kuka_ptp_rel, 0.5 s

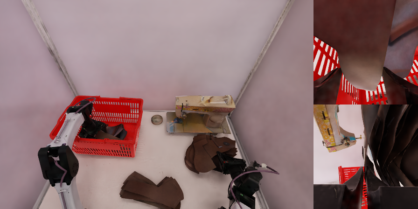R joints -35 40 14 9 -31 77, 276 -358 161, 97 -5 -26, -26 -6 -96, 2. L joints 3 120 113 -73 2 -64, 423 297 131, 14 -1 -99, 92 -38 13, 61. Camera -68 -22 878, 71 -2 -71, -3 -100 0

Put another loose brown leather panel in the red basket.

R: PTP_REL {A1 -0.03, A2 -0.13, A3 0.06, A4 -0.35, A5 -0.16, A6 -0.11}
R: GRIP(0.0)
L: PTP_REL {A1 -0.09, A2 -0.03, A3 -0.28, A4 0.06, A5 0.04, A6 -0.16}
L: GRIP(46.8)
